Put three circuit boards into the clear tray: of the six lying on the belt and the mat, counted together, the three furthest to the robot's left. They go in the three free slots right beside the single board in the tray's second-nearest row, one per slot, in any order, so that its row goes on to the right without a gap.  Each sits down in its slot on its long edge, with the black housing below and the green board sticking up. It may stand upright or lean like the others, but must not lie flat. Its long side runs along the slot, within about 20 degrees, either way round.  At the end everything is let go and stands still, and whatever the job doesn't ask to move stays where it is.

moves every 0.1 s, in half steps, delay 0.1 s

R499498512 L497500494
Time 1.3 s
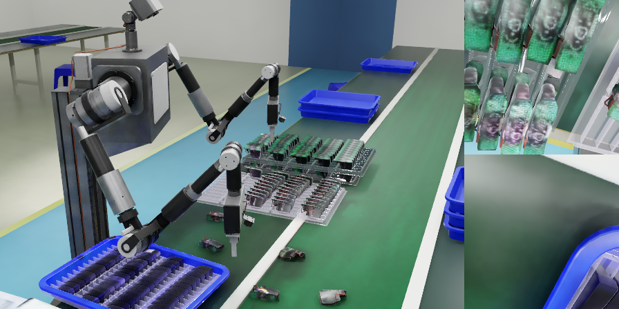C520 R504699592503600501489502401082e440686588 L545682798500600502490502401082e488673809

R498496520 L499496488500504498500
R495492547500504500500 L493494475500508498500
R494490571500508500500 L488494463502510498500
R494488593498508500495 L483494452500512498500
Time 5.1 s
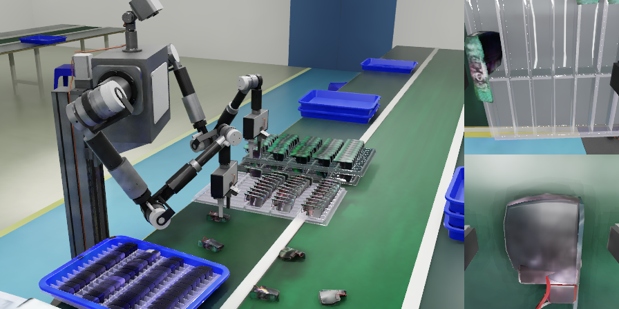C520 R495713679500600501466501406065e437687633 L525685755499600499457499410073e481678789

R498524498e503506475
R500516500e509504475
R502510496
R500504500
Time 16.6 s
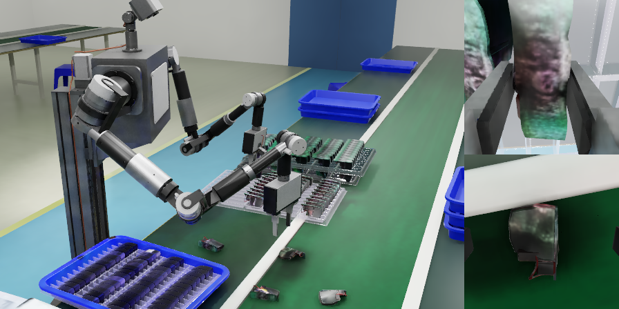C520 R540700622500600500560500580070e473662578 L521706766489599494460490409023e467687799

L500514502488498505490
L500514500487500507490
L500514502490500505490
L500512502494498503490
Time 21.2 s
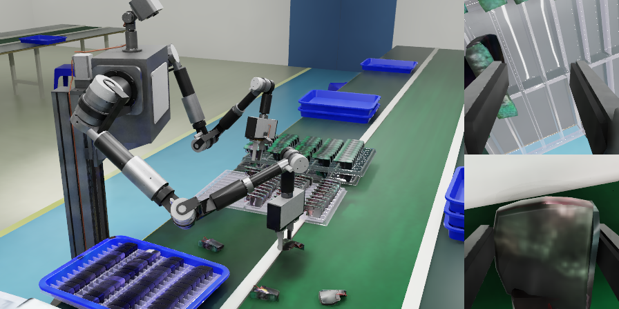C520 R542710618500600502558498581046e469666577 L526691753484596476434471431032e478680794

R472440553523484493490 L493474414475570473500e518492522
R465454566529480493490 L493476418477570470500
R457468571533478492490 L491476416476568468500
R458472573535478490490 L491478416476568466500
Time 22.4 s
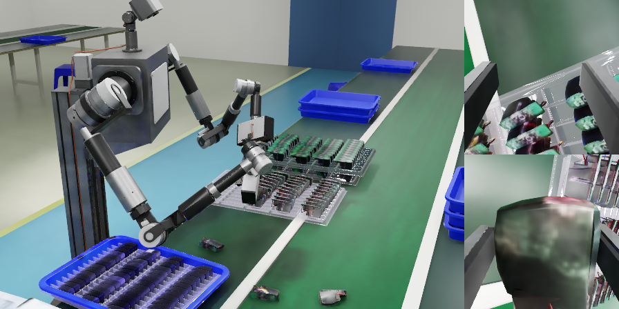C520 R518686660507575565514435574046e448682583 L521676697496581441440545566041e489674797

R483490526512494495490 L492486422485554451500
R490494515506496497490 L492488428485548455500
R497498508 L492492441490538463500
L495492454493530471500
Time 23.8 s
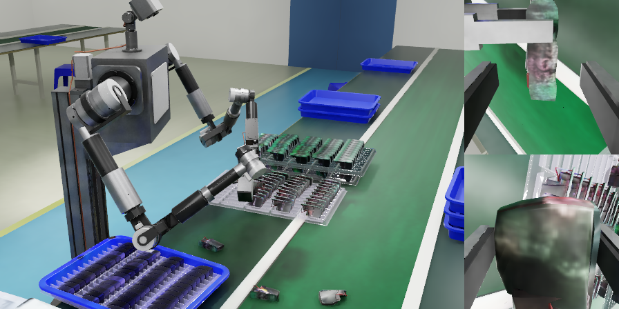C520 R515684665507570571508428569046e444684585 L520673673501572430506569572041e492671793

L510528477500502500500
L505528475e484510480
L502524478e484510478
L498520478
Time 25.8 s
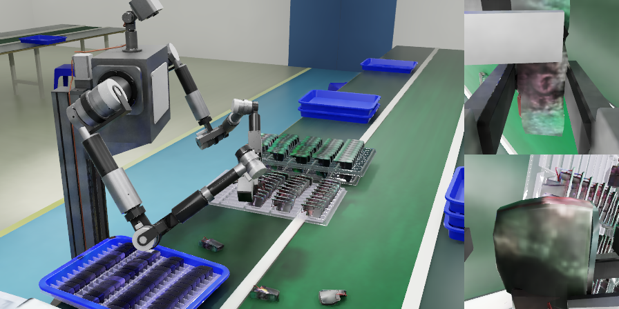C520 R515684665507570571508428569070e444684585 L522681666500572430507570571023e489672788

hold
R499488488
R497476476
R490458449496502500500 L499498512
R482444425492504503500 L499494524
R454492428471516513500 L498490555503490510490
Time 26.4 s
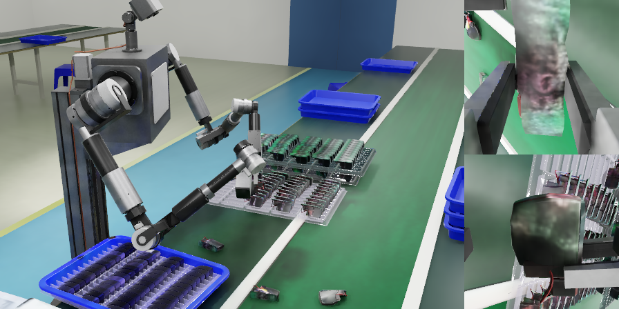C520 R513678658506571570509430570070e445683582 L522681667500572430507570571023e489673789

R425544442452526523500 L499488581506480519490
R412564453446528524500 L499498585512464535490
R415566455444530520500 L499508581517450546490
R421562460449528515500 L498508577519446546490
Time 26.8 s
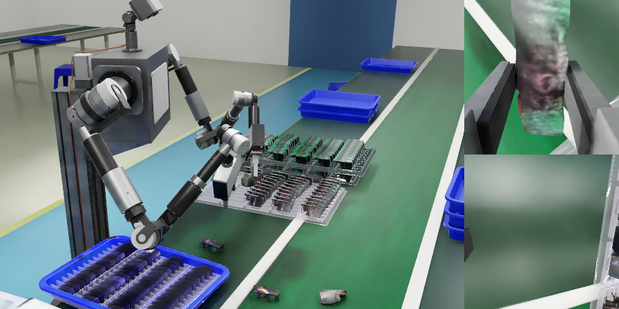C520 R499684647504589546530455584070e446681577 L522680681499576435485565575023e488675795

R428556464453526511500 L498506575519444544490
R439544472461522508500 L498508573519442542490
R452534481471516507500 L498508573518440540490
R468524487480510504500 L498508573518440538490
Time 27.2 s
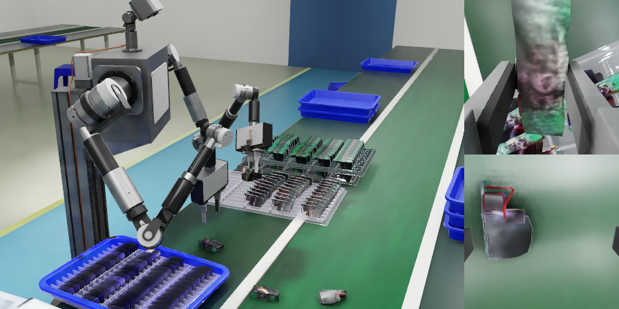C520 R484696638501599511551490586070e445682578 L521682698497584446435539565023e484677793

R481516492488506501500 L496508575520440536490e494504503
R492506497494504501500 L496508575522438534490e497502506
L498510577522436532490
L498510575521434528490
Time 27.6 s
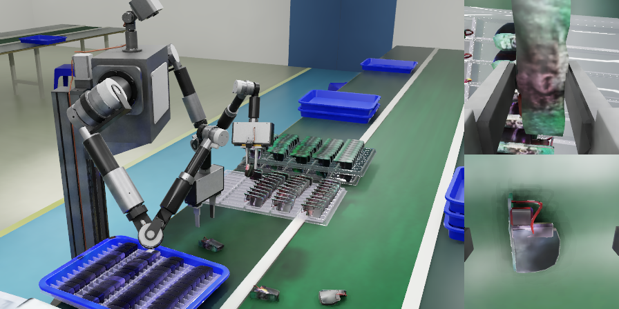C520 R479700636499600500556500583070e444683580 L520685717494592460403504524023e481679792

L498508573521434528490
L498508573521434526490
L498508573522434522490e494504501
L496510573524432520490e495504507
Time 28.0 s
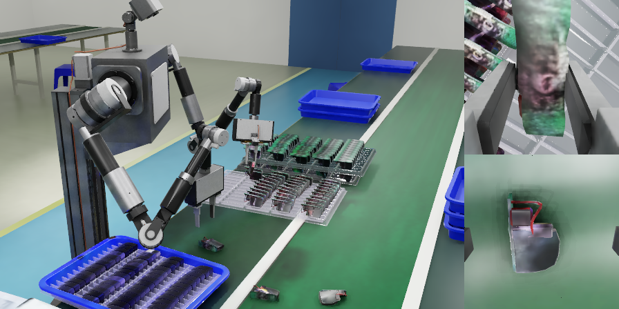C520 R479700636499600500556500583070e444683580 L520687733492596473405485472023e478680789

L498510577524432518490
L498510575524432514490
L496510575523430512490
L497532565521440510490
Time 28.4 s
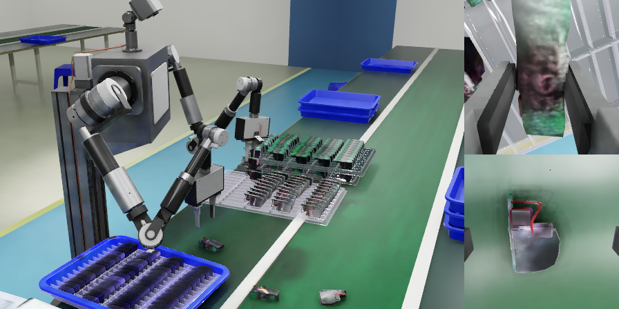C520 R479700636499600500556500583070e445683580 L519689750491599488435485426023e476681790

L498554555519450506490e474520537
L497562532510472503490e473520547
L500562514502494502490
L497546506
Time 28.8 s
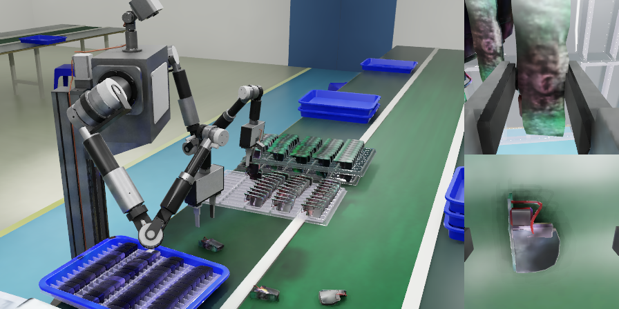C520 R479700636499600500556500583070e445683580 L519699759490599495460491409023e471685795

L496528504
L500512502
hold
hold
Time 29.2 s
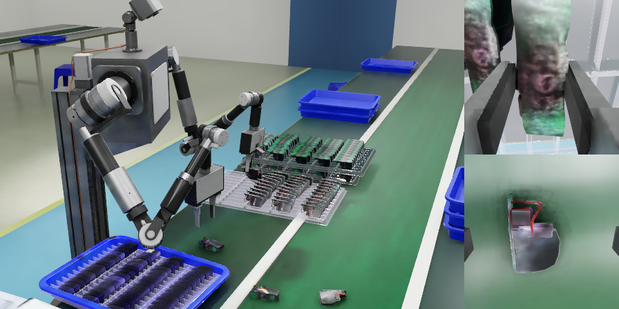C520 R479700636499600500556500583070e445683580 L519704760489599495460491409023e468686797

hold
L498508500
L496516500
L496518500498500502490
L498518500494500503490
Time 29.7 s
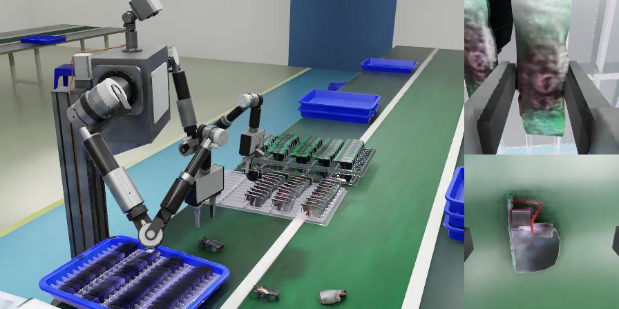C520 R479700636499600500556500583070e445683580 L518706759489599494460490409023e467687798

L500518502488500505490
L498520502485500508490
L500518502489498507490
L500514502492498505490
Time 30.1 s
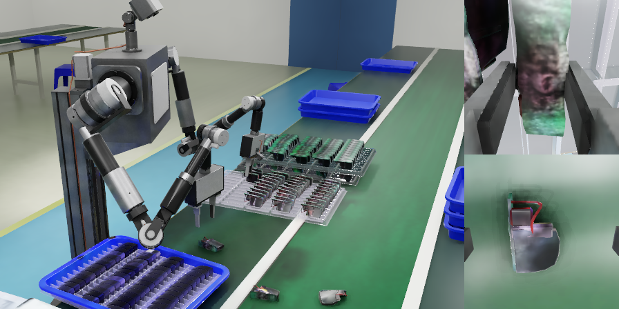C520 R479700636499600500556500583070e445683580 L518710759485598486460481410023e464688800

L500508500
L500500500
L500500500
L500502500
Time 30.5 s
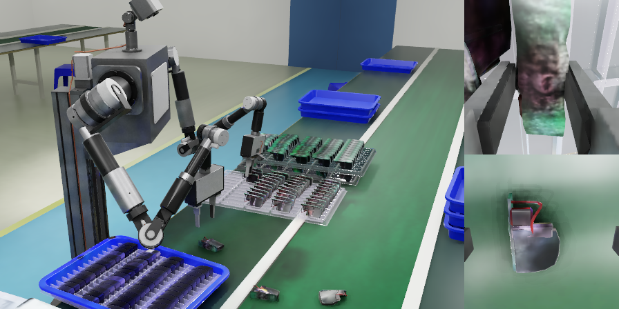C520 R479700636499600500556500583070e445683580 L518711760484597483461478411023e463688800

L498498500
L498496500
hold
R505506493500500500494 L500500500500500500514
R511512489500500500494 L500500500500500500509
R522524478 L500494502
R531534469500502500500 L500488502
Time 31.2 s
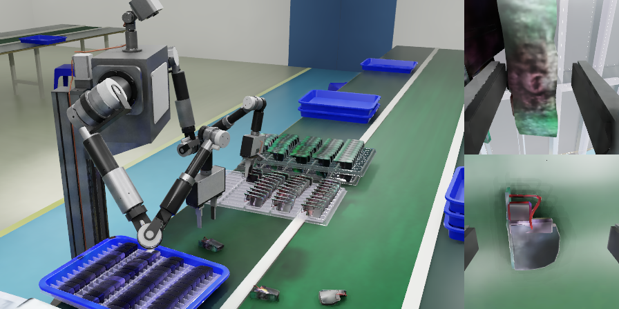C520 R481701635499600500556500583065e444683579 L518710759484597483461478411033e463688800

R533540466500504500500 L502472500
R531544467 L504458500
R518548478 L515446494
R507548489500502500500 L523442489
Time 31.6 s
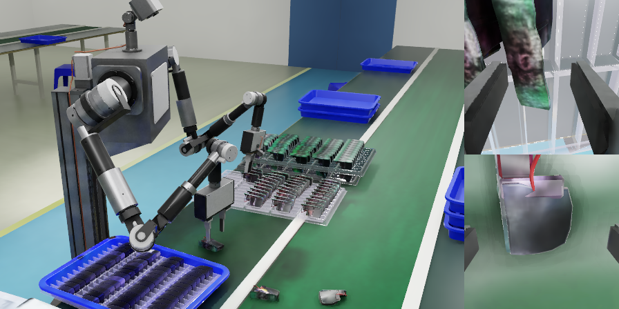C520 R488710629500600501557499582064e439682572 L518704760483597484461478410032e467686797

R500540496 L525448487
R496532496 L523454487
R498520498 L515468490
R498512500 L512480495
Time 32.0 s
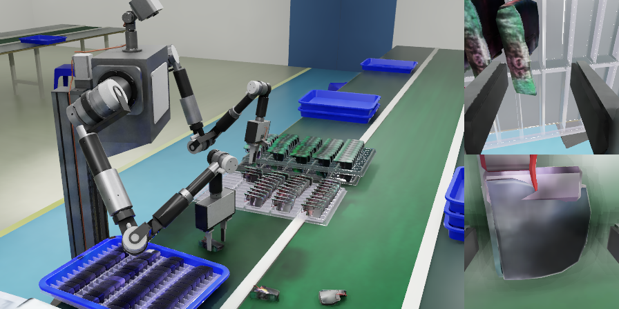C520 R489717628500600501558499581064e435683569 L523694758484597484461478411032e475682793

R500506500 L506492497e513494513
Le508498515
hold
hold
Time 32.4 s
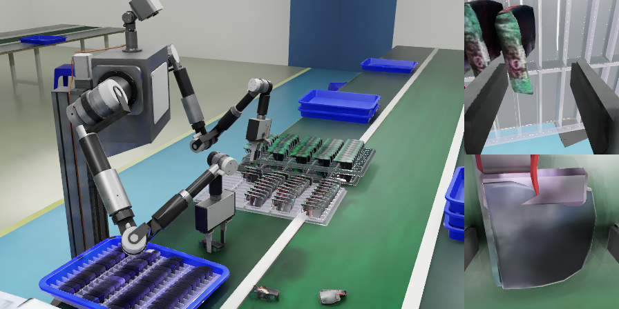C520 R489719628500600501558499581064e434683569 L523692757483597483461478411032e477681793

hold
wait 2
R500500500500500500469
R500500500500500500469
R500500500500500500489
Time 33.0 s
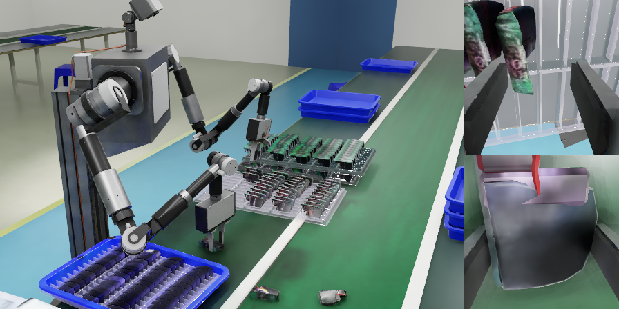C520 R489719628500600501558499582046e434683569 L524692757483597483461478410032e477681793

R500500500500500500488
R500500500500500500488
R500486500 L499496492498508498500
R500472500 L498494482494516497500
R507442507504514500490 L498488462487534491500
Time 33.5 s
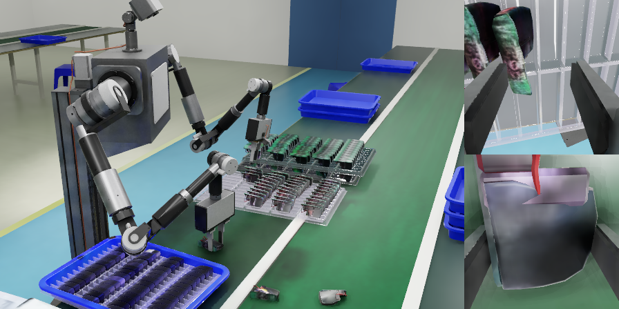C520 R488717628499600500558500582046e435683570 L523692756483597483457477412032e478681793

R512416515508528499490 L496482446480550486500
R523422530516550500490 L497478434476562480504
R529438541524570501490 L496476424475568476500e520490522
R527458545527576507490 L496476422475570473500e522488522
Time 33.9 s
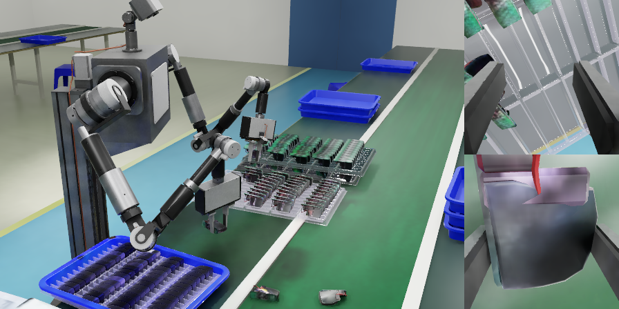C520 R491702632500600509579494561046e441683578 L523688743486595473424472441035e480679795

R527470543525576509490 L496478424475570473500
R527476543526574513490 L494478422477568470505
R527480543526574517490 L496478422478568466505
R527482543526572521490 L496480422478568464500
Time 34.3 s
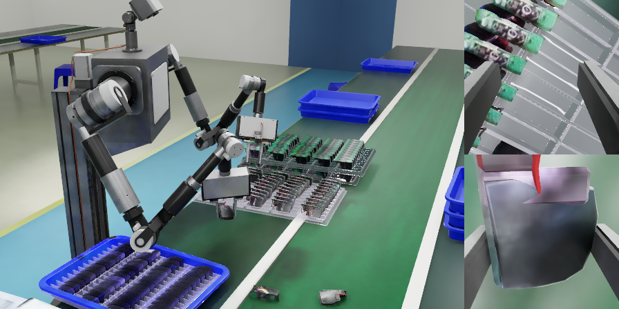C520 R498696640503596526600496506046e441687594 L522683725490592461401486493039e484677798

R525482544527572523490 L496480422478568462500
R525482544527570527490e496502573 L494482424480566460500
R525482544529568529490e498498573 L494482424480564460500
R527482541527568531490 L494484422481562458500
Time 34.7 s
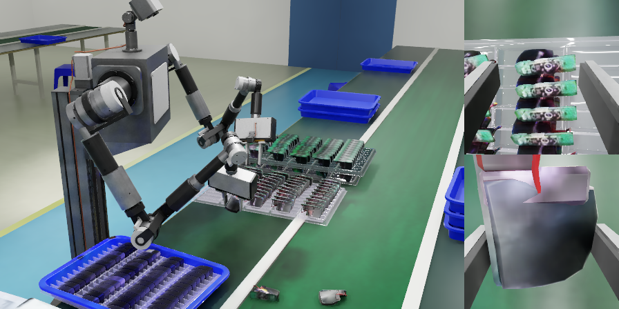C520 R503692649504590543587519454046e440688611 L521678708494586449412519543040e488674799

R527480543528566535490 L496484422481560454500
R527480543528564539490 L494484422483560452500
R527480543531562541490 L496486422483560452500
R525480542528556539490 L496488426485554453505
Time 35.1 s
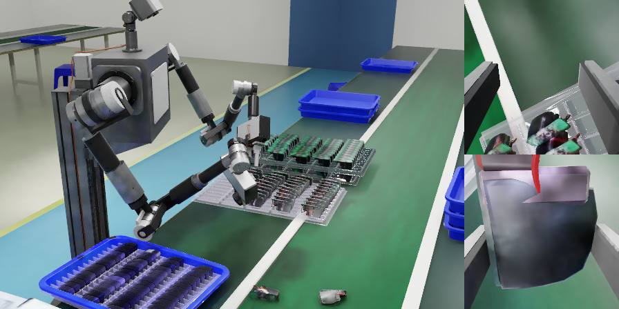C520 R510688657506581558545550426046e441686627 L520674691497579439453553571040e492671799

R522482538524550540490e504488538 L495490434487548455505
R517486530522538532490e503494514 L494492446488538463500
R514490521515528525490 L498494458491528471500e494506481
R510492515510520519490 L499496474496518480500e487510477
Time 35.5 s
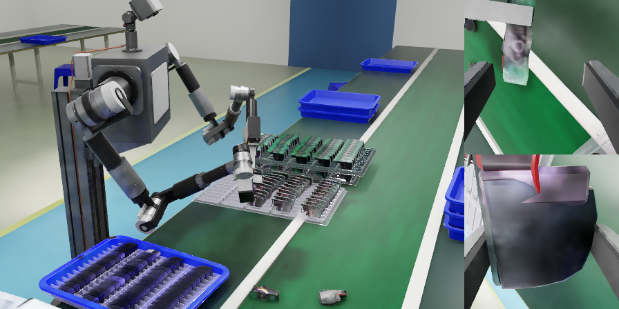C520 R514685664507572569503569428046e441683635 L519672678500573432496568573045e495669798

R505494512507512511490e499504490 L496496482497510488500
R502498504502506504490e496508480 L499498492497506494500
R500504498
hold
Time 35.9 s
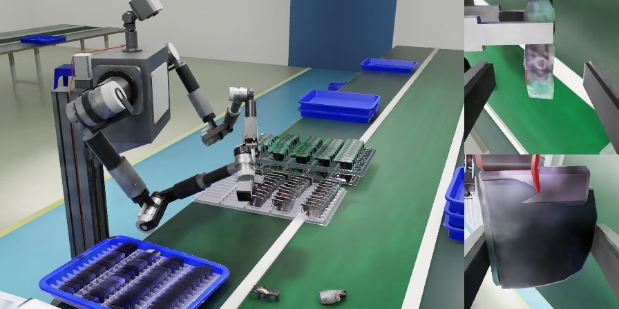C520 R515684666508569572492572431046e441683636 L519671675500572430507570572045e494670795

hold
hold
L501504494
L505510489
L510518481
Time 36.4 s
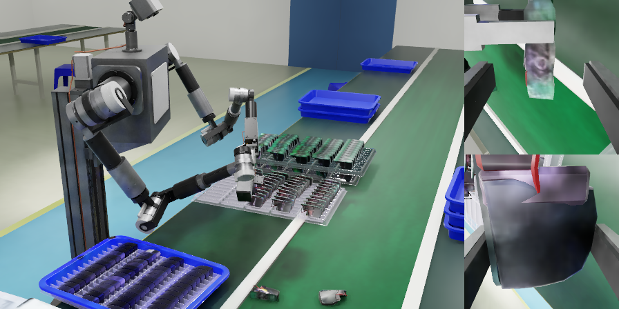C520 R515684666508570571492572431046e441683636 L520672674500572430507570571045e493670794

L515526474e485508473
L513530470e483512470
L507530467
L503526474
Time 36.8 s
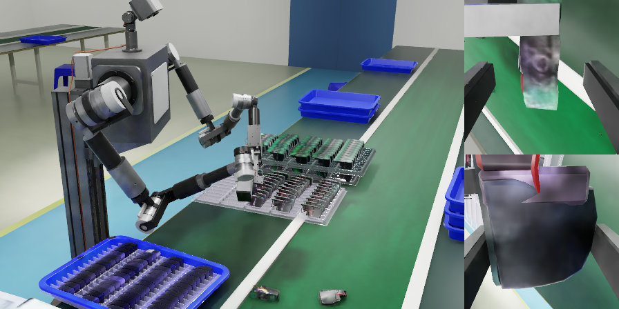C520 R515684666508570571492572431046e441683636 L522678668500572430507570571045e491671790

L500522478
L500514486
L499508492
L500504496500500502468
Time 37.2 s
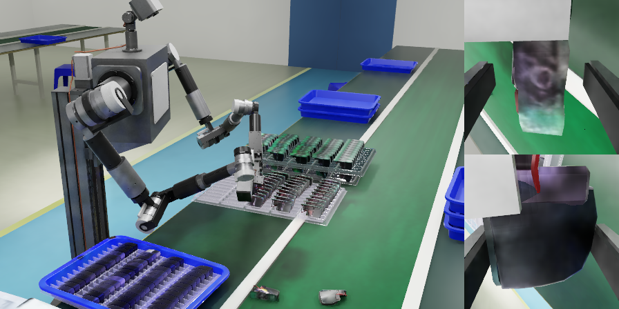C520 R515684666508570571492572431046e441683636 L523681664500572430507570571045e490672788

L500502498500500502468
L500500500500500500489
L500500500500500500490
L500500500500500500490
L500500500500500500490
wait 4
R500498498500500500524
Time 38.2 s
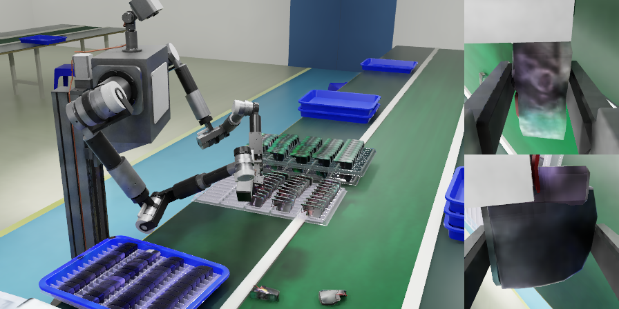C520 R515684666508570571492572431046e441683636 L523682664500572430507570571023e490672787

R500500498500500500524
R500500500502500500509
hold
hold
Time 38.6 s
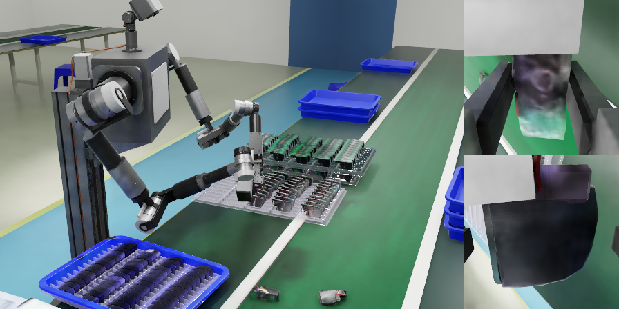C520 R515684666508569572493572431069e441683636 L523682664500572430507570571023e490672787

hold
R499492492
R498484482
R498464464e528500461 L499496512
R497450450e539496448 L499492524
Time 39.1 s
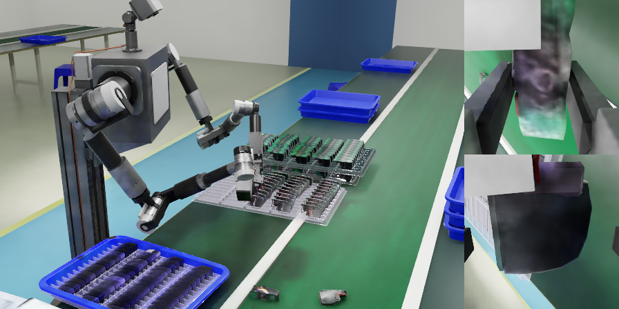C520 R514681663507569572493572431069e443683634 L523682664500572430507570571023e490672788

R498450442 L496490553505488510490
R498450446 L494490579508478521490
R499458456 L495496581512462535490
R500466466 L496506577517448546490e480516500
